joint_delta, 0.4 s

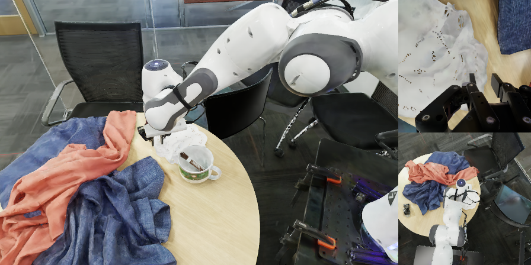R joints -4 63 -1 -75 2 146 36, 754 -59 34, 13 1 -99, 68 73 9, 32. Camera 337 457 733, 30 -64 -71, -91 -42 0

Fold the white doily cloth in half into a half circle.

R500529501526502513501500
